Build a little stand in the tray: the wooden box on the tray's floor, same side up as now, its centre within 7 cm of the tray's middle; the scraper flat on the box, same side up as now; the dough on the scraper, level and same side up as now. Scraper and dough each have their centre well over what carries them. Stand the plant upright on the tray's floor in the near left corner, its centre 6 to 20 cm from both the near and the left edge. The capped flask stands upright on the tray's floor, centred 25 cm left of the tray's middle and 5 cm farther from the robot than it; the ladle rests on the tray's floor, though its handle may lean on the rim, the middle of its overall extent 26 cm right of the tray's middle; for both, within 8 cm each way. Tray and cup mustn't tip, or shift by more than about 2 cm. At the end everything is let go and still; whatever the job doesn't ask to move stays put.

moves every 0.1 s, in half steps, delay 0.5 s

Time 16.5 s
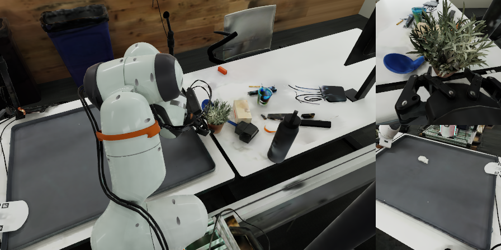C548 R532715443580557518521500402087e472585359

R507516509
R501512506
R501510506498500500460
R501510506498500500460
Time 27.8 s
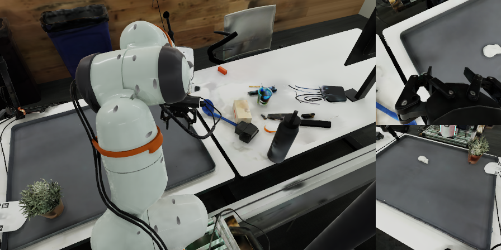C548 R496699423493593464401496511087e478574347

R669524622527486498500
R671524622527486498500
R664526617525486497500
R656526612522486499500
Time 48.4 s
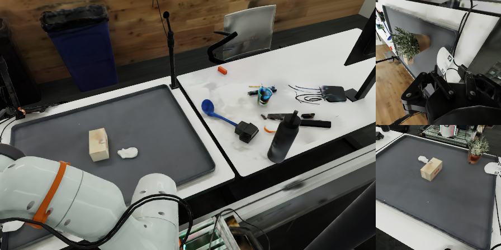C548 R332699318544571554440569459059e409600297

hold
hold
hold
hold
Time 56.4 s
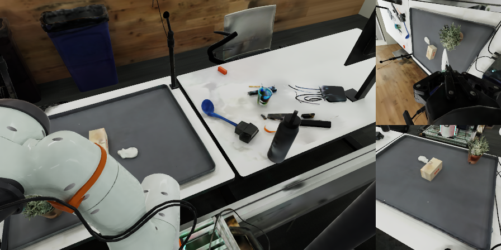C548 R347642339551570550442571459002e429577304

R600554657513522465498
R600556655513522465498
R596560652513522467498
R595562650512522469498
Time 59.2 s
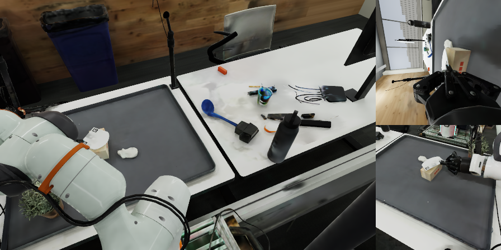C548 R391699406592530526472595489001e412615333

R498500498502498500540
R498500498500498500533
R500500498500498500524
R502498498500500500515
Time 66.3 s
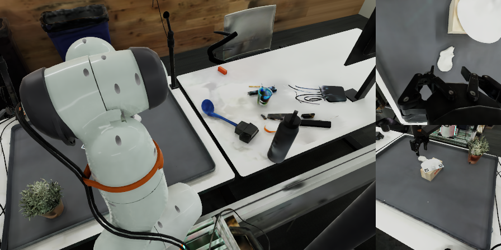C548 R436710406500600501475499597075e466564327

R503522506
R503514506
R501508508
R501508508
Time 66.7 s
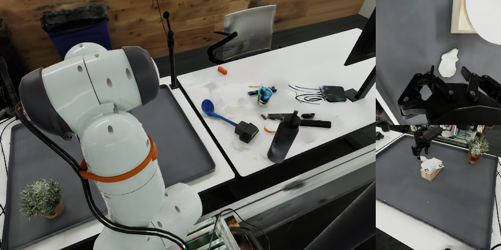C548 R436718405500600500476500597075e463566331

R501508506
R501508506500496500460
R501508504500496500460
R502506502500498500460
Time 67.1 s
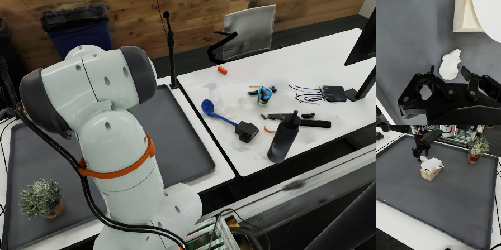C548 R437719405500600500476500597075e462568333

R500502502500500500460
R500500500500500500460
R500500500500500500460
R500500500500500500460
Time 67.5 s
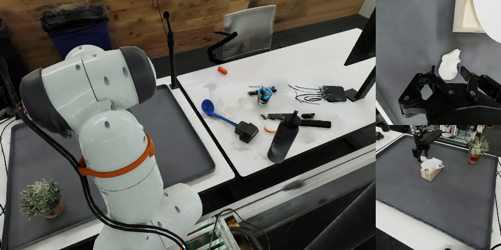C548 R437720406500600500474500596062e461568333

R500500500500500500460
hold
hold
hold
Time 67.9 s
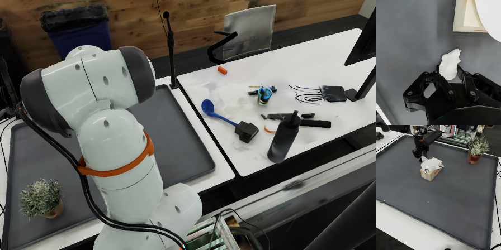C548 R437720406500600500473500596050e461568334

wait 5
R500482500
R500466500
R500434500
R503404496
R503376492
R504358486
R477370489
R452388493
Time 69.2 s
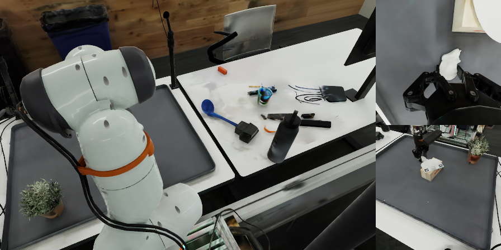C548 R436719407499600501473499596050e462567332

R425428502498506498490
R406462509499506496490
R395486516499506494490
R390500521497506494490
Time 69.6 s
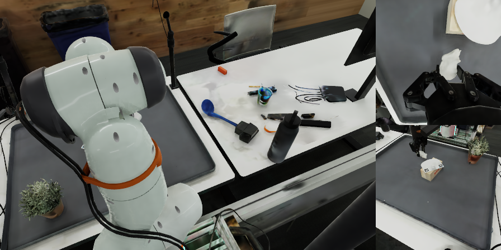C548 R435703409498600501471499596050e467563325

R398510524497506494490
R408512526497506494490
R435522519497508495490
R456530512497508495490
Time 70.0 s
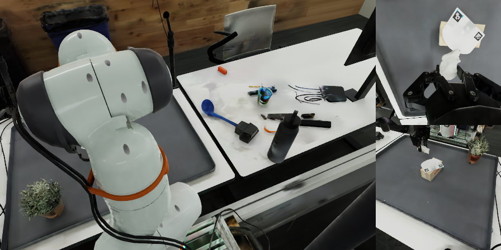C548 R422694411497600502471498596050e468562322

R477534505497508495490
R490534503497508495490
R494526501498508498490
R494518501500508498490
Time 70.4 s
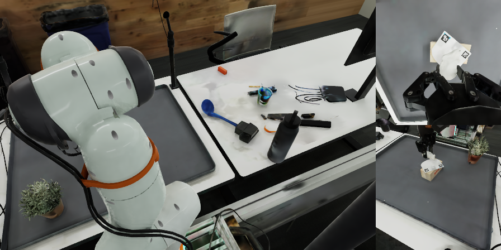C548 R407696414498600502470498595050e461565327

R494514499502506498490
R494512499502506498490
R494506499502506500490
R494500497500506500490
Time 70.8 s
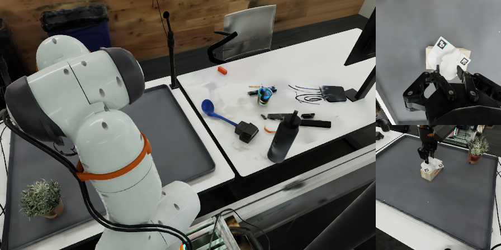C548 R405702415499600500471500596050e456568331

R494496497500506500490
R496494497
R496494497
R496494497
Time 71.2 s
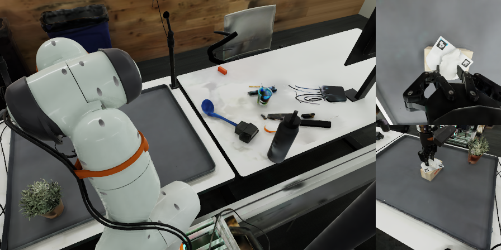C548 R405705415500600500471500596050e455570332

R496494497
R497496495
R499496496
R501496496
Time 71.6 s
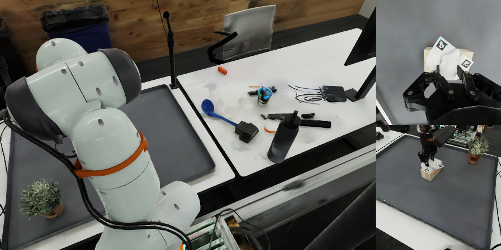C548 R405705415499600500471500596050e455570333

R504496499
R504496499
R506496499
R506496499
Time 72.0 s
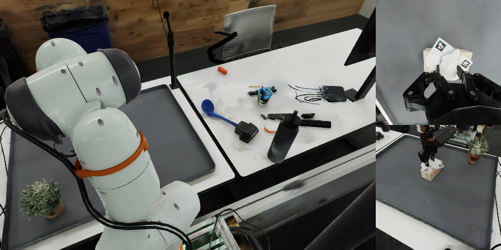C548 R404704415499600500473500596050e455570333

R506496499
R504496499
R504498499
hold
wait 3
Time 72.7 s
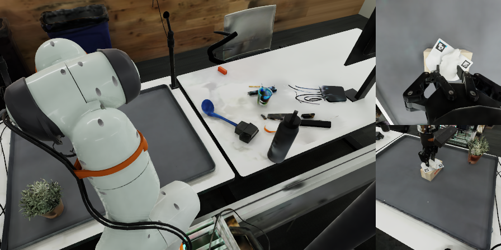C548 R404704415499600500474500596050e454570332

R502500500502500498525
R502500500500500500525
R500500500500500500525
R500500498500500500518
R500502498500500500510
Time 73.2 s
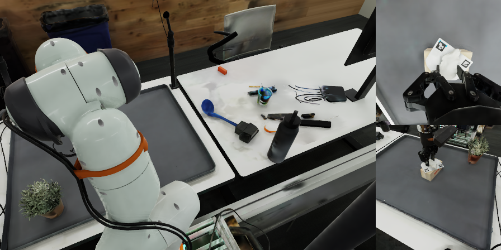C548 R404704415500600500473500596050e455570332

hold
hold
hold
hold
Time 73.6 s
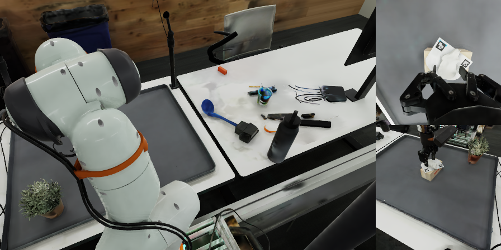C548 R405704415500600500473500596074e455570332

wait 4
R504480501
R508458501500498498500
R518430498500494498512
R529408498500492498512
R562422506502478500509
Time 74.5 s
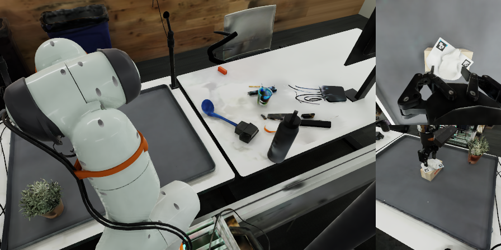C548 R405704415500600500473500596075e455569331

R595446515504464503500
R637478519501448504500
R665500521499436504500
R676510524501430504500
R676512526501426506500
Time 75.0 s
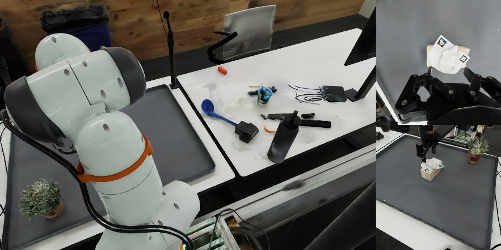C548 R408694415501600501470500595087e460566328

R674516530501424506500
R671520535503422505500
R672518542503422505500
R671516546501422504500
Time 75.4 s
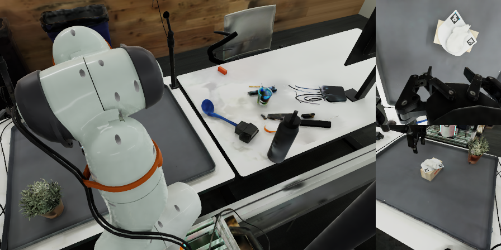C548 R430692419501600500445501584087e468563325

R674516544499422504500
R676518542499422504500
R677520546499422504500
R679520551501422504500
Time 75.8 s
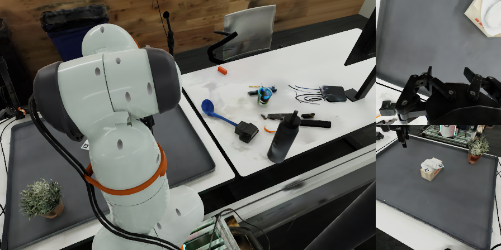C548 R459694423501600500418501558087e474562326

R676522556501422504500
R676522558501422504500
R678524559502420502500
R680524559502420502500
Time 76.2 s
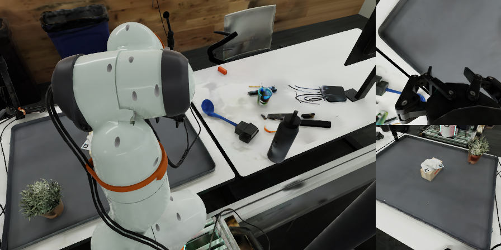C548 R486696426500600499403500523087e479563329

R682526559502420502500
R681528561501422504500
R669528561503426505500
R659528562503430505500
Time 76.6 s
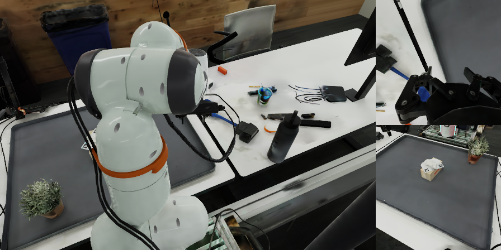C548 R514697430499600499401499485087e483567336

R633526559503440505500
R614526554503448505500
R584522548501458504500
R563520543501468504500
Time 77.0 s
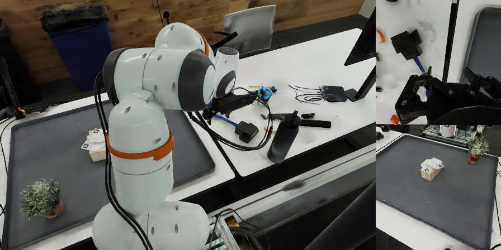C548 R541699434500600499414499450087e491573345

R538514533504478503500
R521510525504488501500
R509508519504492501500
R506506517504494501500
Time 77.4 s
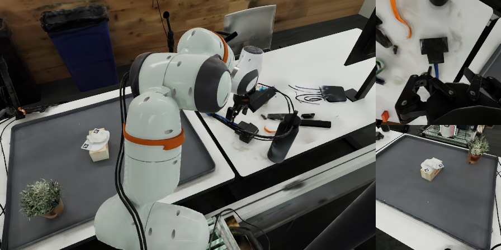C548 R560701437500600499429499429087e498580351

R506506517504494501500
R508506517504494501500
R508506517504494501500
R508506517504494501500
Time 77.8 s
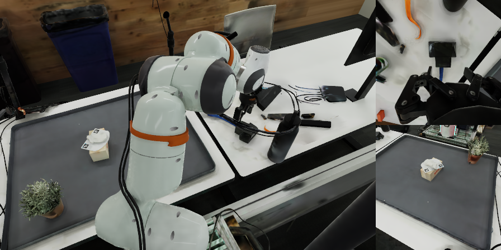C548 R564701439500600498434499425087e501582354

R508508517504494501500
R506508513
R507508511
R505506507
R501502504
hold
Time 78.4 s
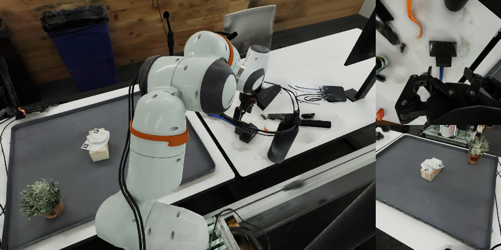C548 R564701440500600499435499424087e501583354

hold
hold
hold
hold
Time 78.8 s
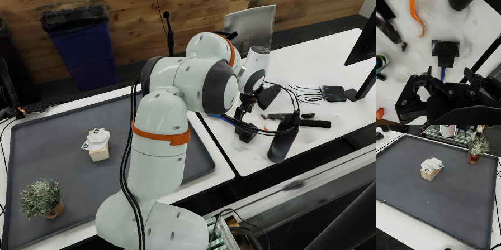C548 R565702441500600500436500423087e502584355

hold
hold
hold
hold
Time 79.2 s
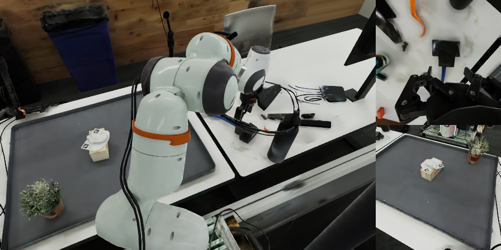C548 R565702441500600500436500423087e502584355

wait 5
R498516498500504500500
R499532496500506500500
R499554496500506500500
R498574498
R500580500
R502578500
R504568501
R506556503
R508538503
R507524505
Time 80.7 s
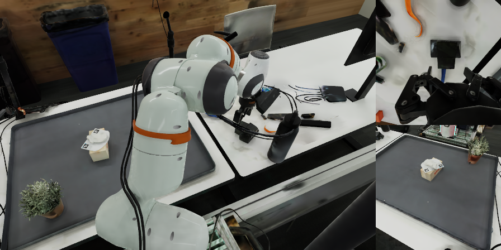C548 R564709441500600501435500424087e502586357

R507514505
R505508507
R505508507
R505508507
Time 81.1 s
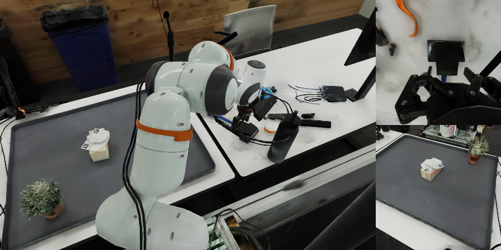C548 R564718440500600500434500425087e503589359

R505508505500500500460
R505508505500500500460
R505506505500500500460
R503504505500500500460
R502502502500500500460
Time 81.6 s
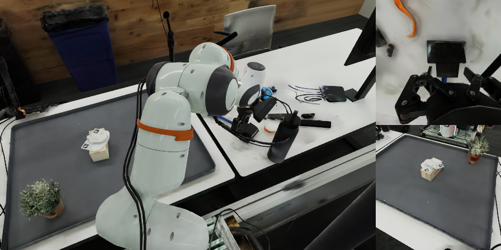C548 R564718440500600500434500425087e504590360

R500500500500500500460
R498500498498500500460
R498500498498500500460
hold
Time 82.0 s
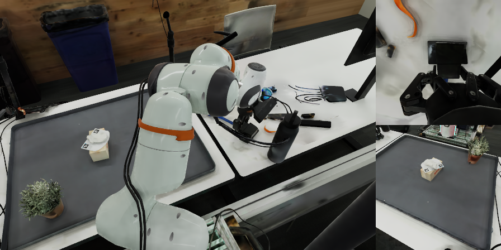C548 R565719441500600500434500425058e504591360

hold
hold
hold
hold
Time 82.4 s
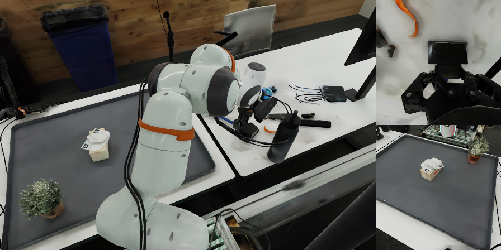C548 R565719441500600500434500425058e504591360

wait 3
R498482498
R500466498
R500432498
R503402496
R483378490500504500490
R464368483500506500490
R415396472500510500490
R372430458500512498490
R334462447500514498490
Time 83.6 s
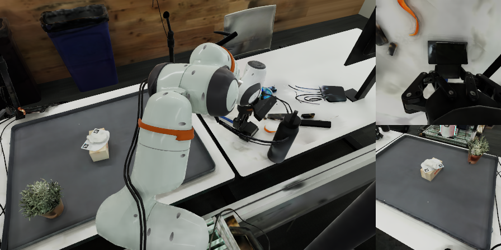C548 R564715442500600500435499424058e503590359

R317480439500516498490
R315486436502518498490
R317484435505518497490
R323482435506518497490
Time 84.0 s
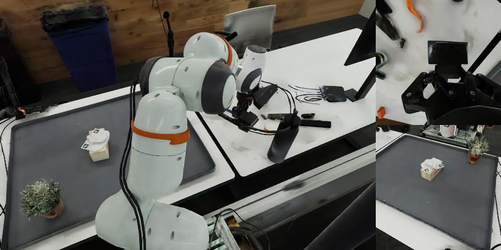C548 R557701443499600500433499426057e499582354

R323480437506518499490
R325480440506516499490
R328480442506516499490
R350486447508516499490
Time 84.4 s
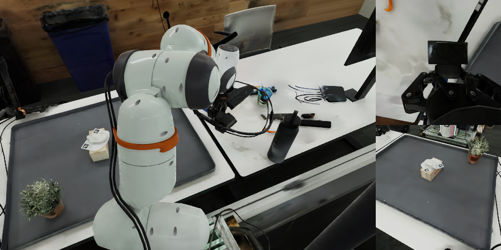C548 R528701439499600498428498431057e489574347

R369492452508514499490
R407506459506512499490
R434520467506510499490
R465536475506508499490
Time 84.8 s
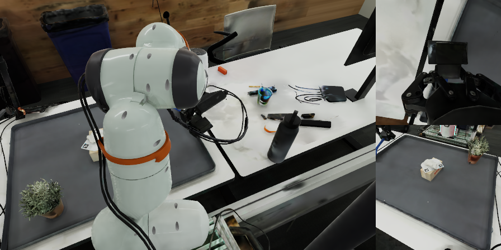C548 R501701433500600497423498436057e482569339

R482548481506506499490
R493554489506504499490
R497558494504504499490
R497546495504504501490
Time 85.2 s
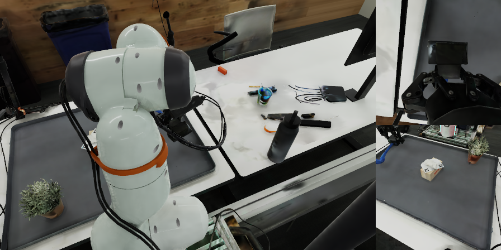C548 R482702429500600498420499440057e478567336

R496534497504504503490
R496522499506504503490
R498516502506504503490
R498506502506502503490
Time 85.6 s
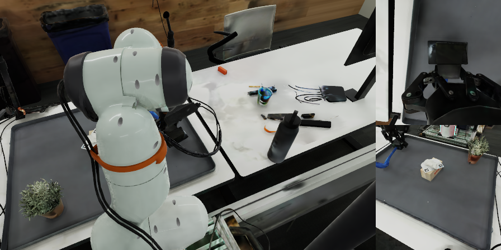C548 R480710427501600499420500440057e476568338

R498502502506502503490
R498498502506502503490
R498496502506502503490
R500496502
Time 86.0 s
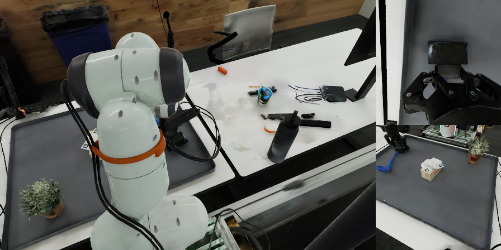C548 R480716426501600498419500441057e475570342

R500496502
R500496502
R499496496
R499496494
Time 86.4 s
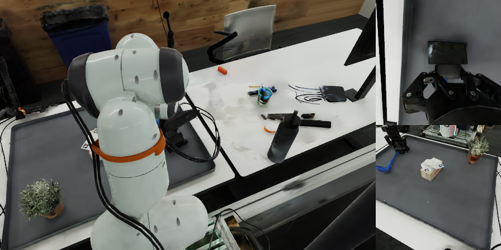C548 R480717426501600498419500441057e475571343

R499496494
R499498494
R499498494
R499498494498498500530
R499498494498500500530
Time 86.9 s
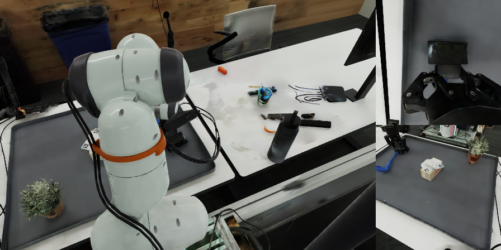C548 R480716427500600501418501442057e476571343

R501498494498500500530
R501498496498500500523
R500496498498500500514
R500496500498500500506
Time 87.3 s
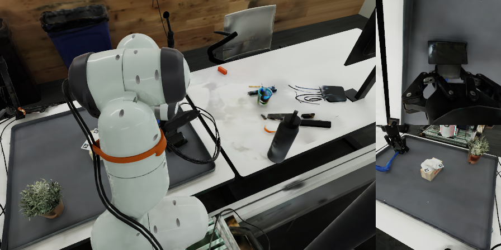C548 R480716427500600501419501442057e476570342

hold
hold
hold
hold
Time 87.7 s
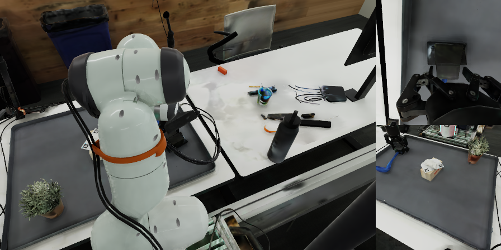C548 R480716426500600501419501442088e476570342

hold
R501502504
R503500505
R504480499
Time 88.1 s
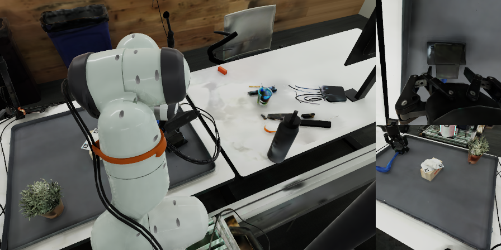C548 R480716426500600501419500442087e476570342

R505458491501500496500
R507424495
R506396499499502496500
R533384492495496491500
R562384486492490487500
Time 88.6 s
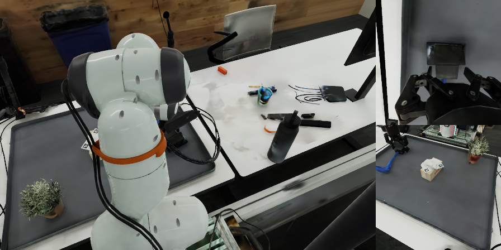C548 R480716426500600500419500442087e476569340

R610408475487480476500
R648432468480474467500
R672456467475468460500
R685470473474464456500
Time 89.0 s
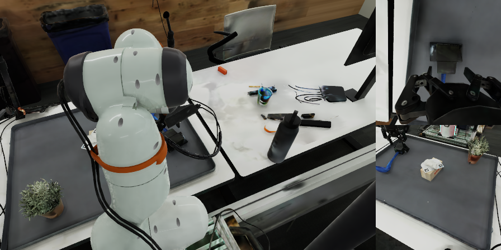C548 R481704426502600499420501440087e478566334

R687472475472462456500
R687472477472460456500
R683472477473460458500
R681474478473458458500
